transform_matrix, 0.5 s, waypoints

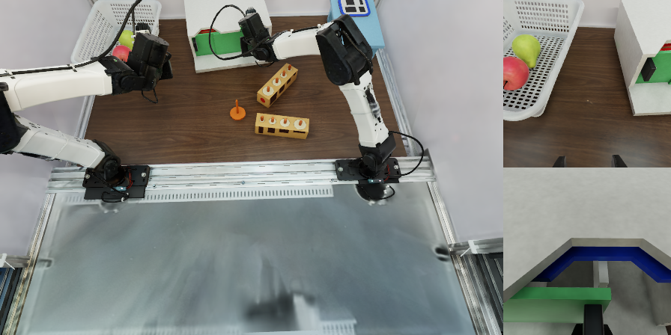R 506 -45 74, 83 13 -54, 16 -99 1, 10. L 317 256 171, 85 12 -51, 13 -99 -2, 29. Camera -291 -23 746, 39 -1 -92, -3 -100 0
right matrix: 0.528 0.158 0.834 0.506 0.090 -0.987 0.130 -0.045 0.844 0.007 -0.536 0.074; gripper: 0.010
left matrix: 0.507 0.134 0.852 0.317 0.054 -0.991 0.124 0.256 0.861 -0.017 -0.509 0.171; gripper: 0.029

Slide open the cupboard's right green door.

right matrix: 0.513 0.137 0.847 0.499 0.079 -0.990 0.112 0.013 0.855 0.010 -0.519 0.079; gripper: 0.004
left matrix: 0.506 0.135 0.852 0.317 0.054 -0.991 0.124 0.256 0.861 -0.017 -0.509 0.171; gripper: 0.030
